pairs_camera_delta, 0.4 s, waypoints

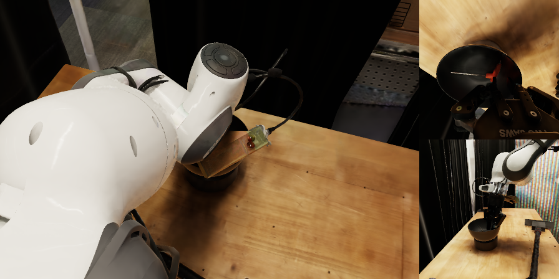R -35 24 895, -15 40 90, -84 44 -34, 25. Camera 834, 0 -61 -79

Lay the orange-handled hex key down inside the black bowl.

position x=+5 y=-26 z=-46 rotation rx=+0.0 ry=-0.1 rz=+0.0 grip=+35
